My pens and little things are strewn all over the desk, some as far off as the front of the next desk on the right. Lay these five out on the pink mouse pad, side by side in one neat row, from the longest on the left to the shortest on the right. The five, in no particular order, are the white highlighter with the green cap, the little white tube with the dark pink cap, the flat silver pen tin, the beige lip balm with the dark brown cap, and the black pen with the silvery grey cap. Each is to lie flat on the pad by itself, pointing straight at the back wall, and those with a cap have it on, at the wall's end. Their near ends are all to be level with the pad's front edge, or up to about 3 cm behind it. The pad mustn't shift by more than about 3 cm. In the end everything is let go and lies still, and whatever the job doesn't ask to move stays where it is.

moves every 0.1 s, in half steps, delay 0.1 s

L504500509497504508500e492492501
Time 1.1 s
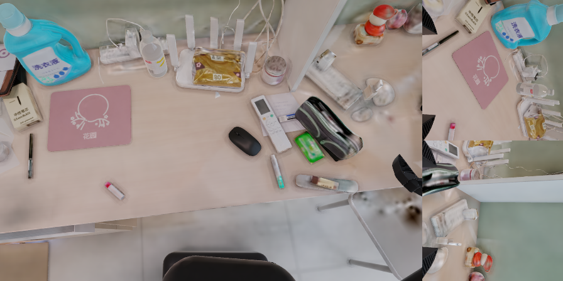C571 R616659303467526591594500534094e584685198 L367661276539558571588500452095e396665183

L516502533489516528500e468470506
L537508562478534555500e443440514
L563520579471552572500e426416525
L587538579469566580500e424404539
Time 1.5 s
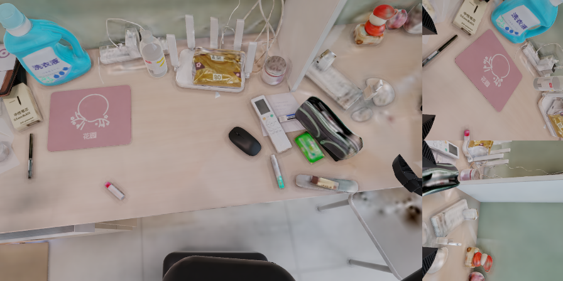C571 R616659303467526591594500534094e584685198 L371661284531574559577517438095e389658186

L604556566472572576500e434402549
L607568546474570564500e447412553
L593566523479560549500e464430550
L562548507484540530500e479456535
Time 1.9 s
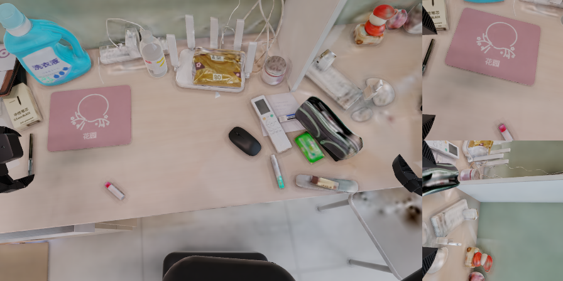C571 R616659303467526591594500534094e584685198 L390671297509594534526531408095e377640195

L527524499492516511500e493482515
L506506499
hold
hold
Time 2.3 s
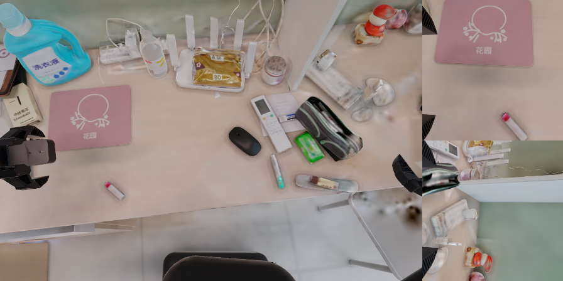C571 R616659303467526591594500534094e584685198 L395675298505596528512528405095e374635199

hold
L516512503497510504500e497494508
L556540504492536513500e490474531
L599576494482566519500e483452558
L622606466472584521500e486436579
L614618432466586518500e491434584
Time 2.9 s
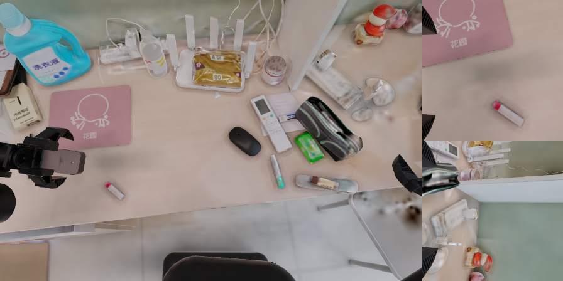C571 R616659303467526591594500534094e584685198 L409685297503598520478520405095e373629206

L587602414467572512500e499444573
L550568430475546505500e502466547
L518530467487518502500e502486521
L501508494
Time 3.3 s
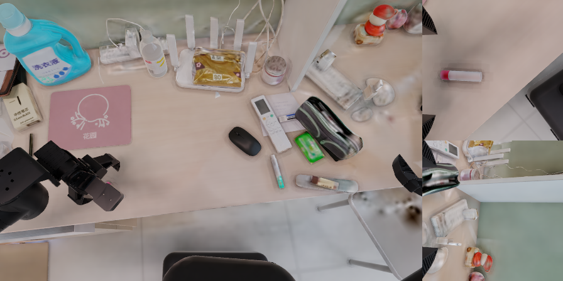C571 R616659303467526591594500534094e584685198 L424702284500600500439500421095e372619218

hold
hold
hold
L505508495500500500460
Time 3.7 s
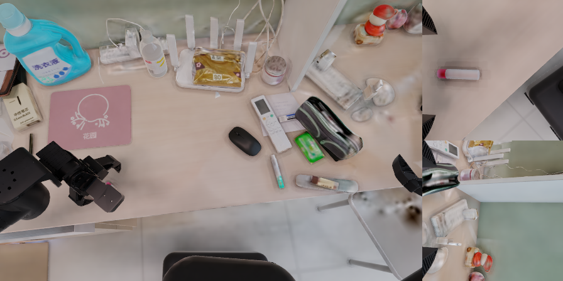C571 R616659303467526591594500534094e584685198 L424702284500600500438500421095e372619219

L512514490500502500460
L512512488500502500460
L512514488500502500460
L517518487500502500473
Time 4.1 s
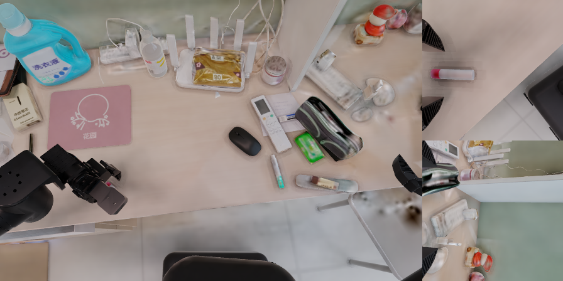C571 R616659303467526591594500534094e584685198 L426704283500600500438500421055e372619220

L512512488500502500483
L505516493500502500492
L500522498
L499520496
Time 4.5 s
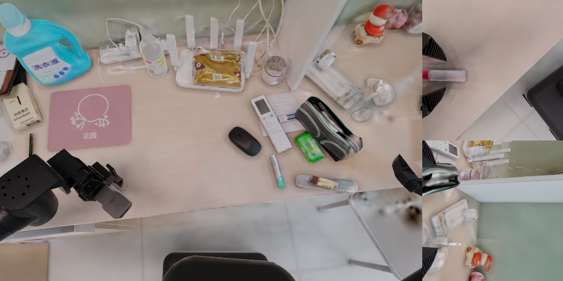C571 R616659303467526591594500534094e584685198 L428707281501600501437501422033e372619221

L498514498
L498514500
L498510500
L498508498
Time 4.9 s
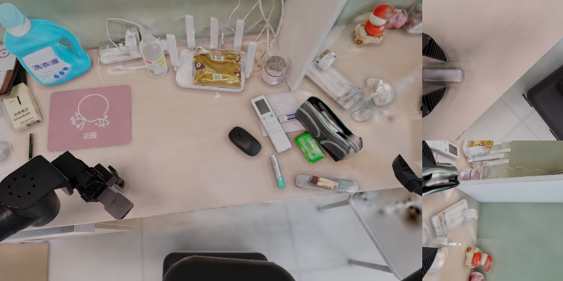C571 R616659303467526591594500534094e584685198 L428710281501600500437501422033e372618222

L498504500500500502475
L498502500500500502475
L500502500500500500482
L500502498500500500495
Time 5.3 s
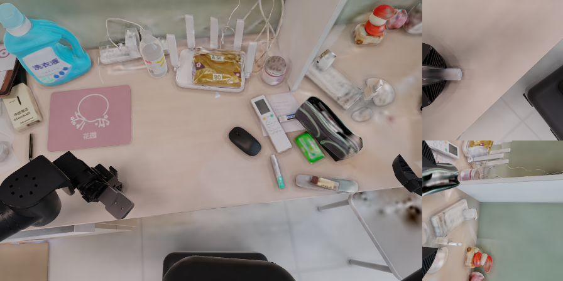C571 R616659303467526591594500534094e584685198 L428711281500600500437500422011e372618223

hold
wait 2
L500490500
L500478500
L500468500
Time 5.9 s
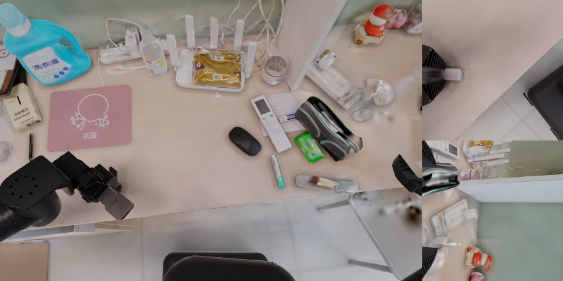C571 R616659303467526591594500534094e584685198 L428710281500600500438499422010e372618222

L503464505
L503466505
L503466505
L501478504
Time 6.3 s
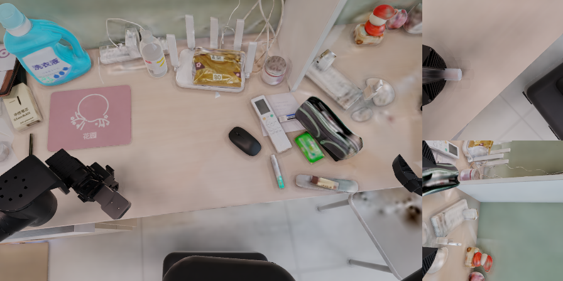C571 R616659303467526591594500534094e584685198 L427704280500600499438499422010e372619219

L501488504
L502496502
L502496502
L502496502
L502496502
L502496502
hold
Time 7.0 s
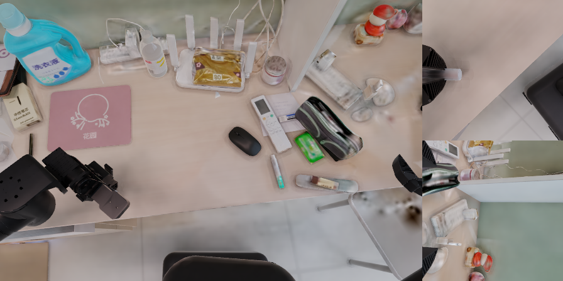C571 R616659303467526591594500534094e584685198 L428703281500600500438500422010e372619219

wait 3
L497502506498498500500e501494508
L490508519494496501500e505482529
L483516539491492502500e510466557
L477518561491488502500e518454579
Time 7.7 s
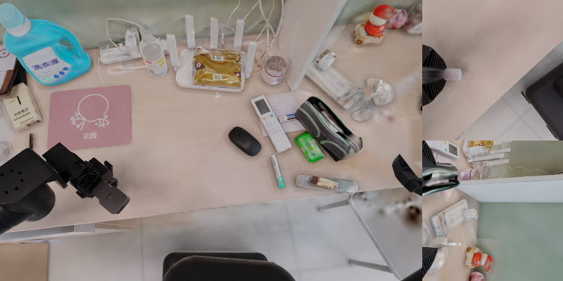C571 R616659303467526591594500534094e584685198 L427703283500600497439498421010e373616223

L475516581491484504500e530448593
L477510602493482505500e544444606
L488504618499482504500e557446608
L499494628506480503500e565452599
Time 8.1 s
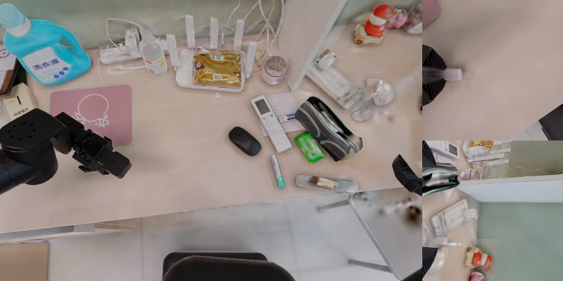C571 R616659303467526591594500534094e584685198 L425705301500600492448493415010e380606242

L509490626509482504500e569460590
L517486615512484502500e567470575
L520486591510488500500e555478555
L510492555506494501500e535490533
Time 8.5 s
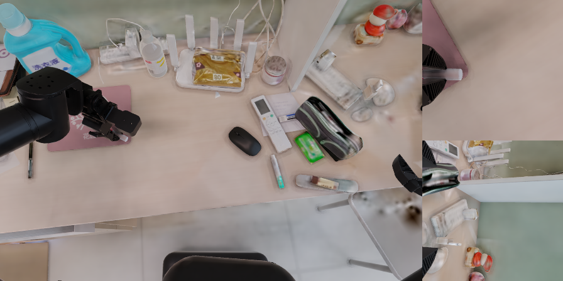C571 R616659303467526591594500534094e584685198 L428702325501600498459499409010e392598258

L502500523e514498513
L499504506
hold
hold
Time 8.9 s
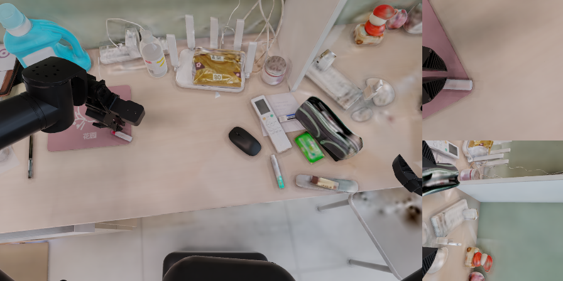C571 R616659303467526591594500534094e584685198 L429701329500600500460500408007e396597262

hold
L496502497500500500540
L495500493500500500540
L495500493500500500540
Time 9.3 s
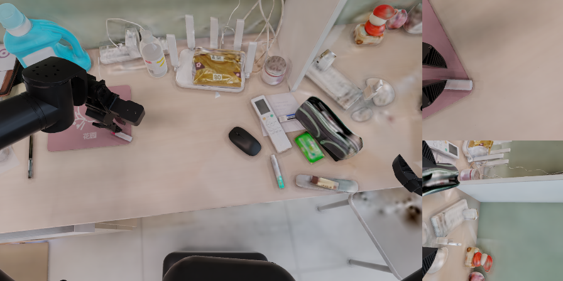C571 R616659303467526591594500534094e584685198 L429702329500600500460500408024e396597262

L493500495500500500540
L493502495500500500540
L493502493500500500539
L495502493500500500526
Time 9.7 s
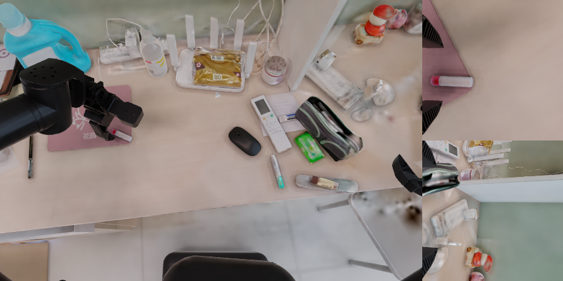C571 R616659303467526591594500534094e584685198 L428702328500600499460500408075e395597261

L495500495502500500514
L493500495502500500505
L493500493
L493502495
